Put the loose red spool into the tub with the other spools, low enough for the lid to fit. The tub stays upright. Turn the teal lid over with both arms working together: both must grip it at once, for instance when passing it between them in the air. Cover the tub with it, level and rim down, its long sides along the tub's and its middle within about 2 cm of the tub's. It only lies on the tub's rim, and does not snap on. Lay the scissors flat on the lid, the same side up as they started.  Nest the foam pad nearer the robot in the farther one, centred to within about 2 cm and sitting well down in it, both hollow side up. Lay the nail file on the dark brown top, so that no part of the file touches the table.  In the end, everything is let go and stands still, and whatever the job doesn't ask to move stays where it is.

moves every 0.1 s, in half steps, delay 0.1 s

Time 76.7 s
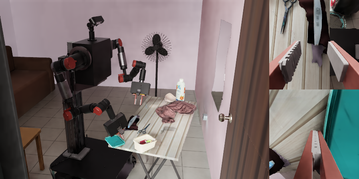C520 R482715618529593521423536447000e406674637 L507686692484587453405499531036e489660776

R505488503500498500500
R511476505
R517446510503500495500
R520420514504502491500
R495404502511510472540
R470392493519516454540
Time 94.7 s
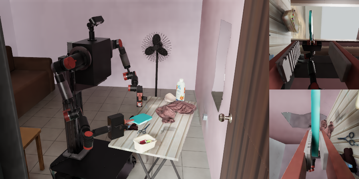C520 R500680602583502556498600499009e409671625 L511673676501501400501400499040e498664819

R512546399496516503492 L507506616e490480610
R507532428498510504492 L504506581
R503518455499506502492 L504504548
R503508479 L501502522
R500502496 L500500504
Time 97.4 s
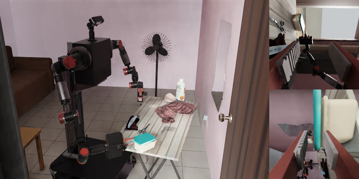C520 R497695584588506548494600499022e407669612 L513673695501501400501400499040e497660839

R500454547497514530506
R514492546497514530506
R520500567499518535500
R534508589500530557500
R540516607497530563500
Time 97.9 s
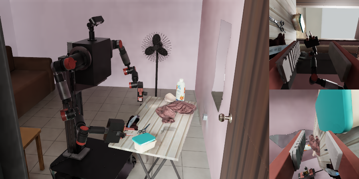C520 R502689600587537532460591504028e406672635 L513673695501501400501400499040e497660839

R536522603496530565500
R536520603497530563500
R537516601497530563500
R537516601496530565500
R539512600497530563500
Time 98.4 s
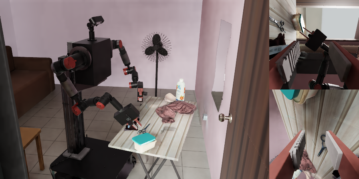C520 R512697630548588507414544526028e424663657 L513673695501501400501400499040e497660839

R538510602497528563500
R535510596499526559500
R534506587499524555500
R525504560497516539500
R517498534499508522500
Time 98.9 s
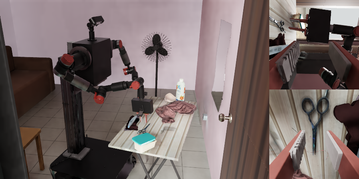C520 R520699652505600501411504545028e447646662 L513673695501501400501400499040e497660839

R506500516499504511500
hold
hold
hold
R501510498
R503522495
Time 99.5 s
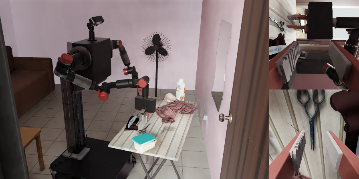C520 R520701654500600501411500546028e452642660 L512673695501501400501400499040e497660839

R504540491
R505554489
R501552494
R499548497
R500534500
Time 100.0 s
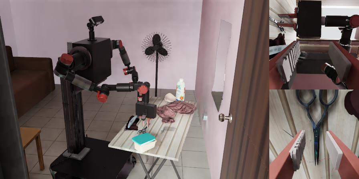C520 R521713652500600500411500546028e451643658 L512673695501501400501400499040e497660839

R500518500
R500508500501500498472
R500502500501500498472
R500500500500500500482
R500500500500500500490
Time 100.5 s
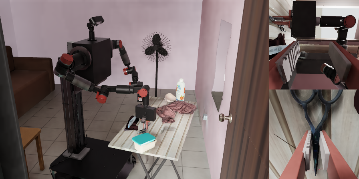C520 R521715652501600501412500547011e451644657 L512673695501501400501400499040e497660839

R500500500500500500490
R498500499500500500490
hold
hold
hold
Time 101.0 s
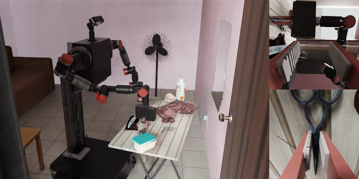C520 R521715652501600501412500547011e451644658 L512673695501501400501400499040e497660839

hold
R500484500
R500470500
R500438500
R500408500
R501398487500504500490
R500398476
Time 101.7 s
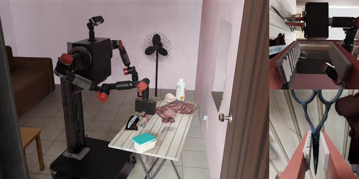C520 R520698651500600501412499548011e453642657 L512673695501501400501400499040e497660839

R496438429500514500490
R493478388500522500490
R490496371498524499490
R489500373500526500490
R490500371500526500490
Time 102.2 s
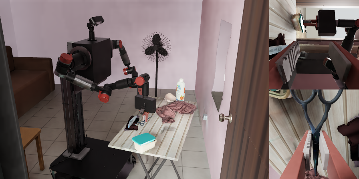C520 R518689624500600501422500563011e457639645 L512673695501501400501400499040e497660839

R491498372500524500490
R492500381500522500490
R492500390500522500490
R494500424500516500490
R495498454500508500490
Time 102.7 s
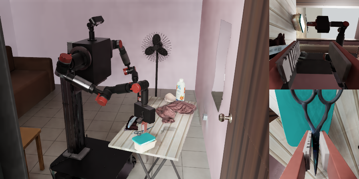C520 R516689594500600501436500577011e459637628 L512673695501501400501400499040e497660839

R499498479
Re495504491
Re494506493
hold
hold
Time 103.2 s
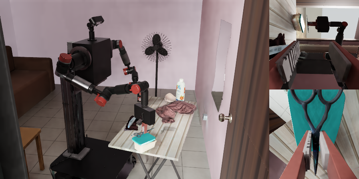C520 R516689592500600501437499578011e458637624 L512673695501501400501400499040e497660839

hold
R500512500
R501524498498498499490
R501532498
R500540500
R500530500
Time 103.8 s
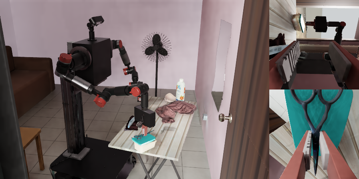C520 R517695592501600500436501577011e458638625 L512673695501501400501400499040e497660839

R498516499
R500508500500500500518
R500502500500500500518
R500500500500500500512
hold
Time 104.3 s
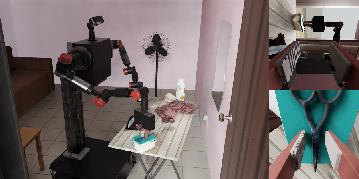C520 R517697592501600500436500577028e457639625 L512673695501501400501400499040e497660839

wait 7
R500484500
R500468500
R488436501500500496500
R475410502498500490500
R448418502496500480500
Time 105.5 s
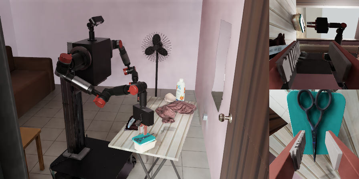C520 R514684591505600499437503578028e456641626 L512673695501501400501400499040e497660839

R426434503496500471500
R439462502497502479500
R463480503497500488500
R484492501498500495500
R496500500
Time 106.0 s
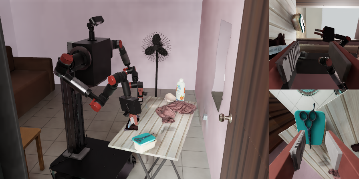C520 R501673591521598496439516577028e450649629 L512673695501501400501400499040e497660839

hold
hold
hold
hold
hold
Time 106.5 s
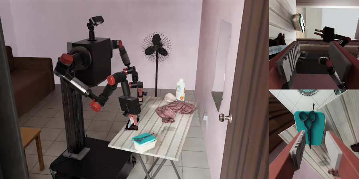C520 R501673591521598496439516577028e450649630 L512673695501501400501400499040e497660839

hold
hold
hold
hold
hold
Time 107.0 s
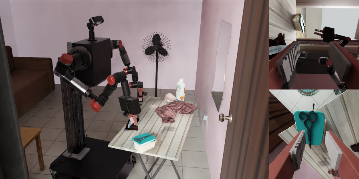C520 R501673591521598496439516577028e450649630 L512673695501501400501400499040e497660839

hold
hold
hold
hold
hold
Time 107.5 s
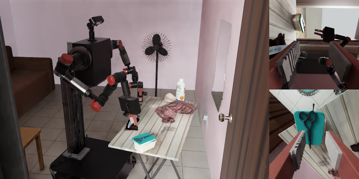C520 R501673591521598496439516577028e450649630 L512673695501501400501400499040e497660839

done
